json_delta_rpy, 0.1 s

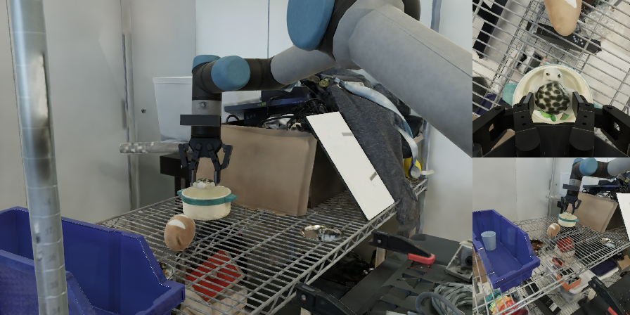R 823 -133 94, -9 14 -99, 84 54 0, 47. Camera 61 604 368, 65 -73 -20, -75 -67 0

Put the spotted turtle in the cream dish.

{"arm": {"position": {"x": 0.2, "y": -0.1, "z": -3.5}, "grip": 0.08}}
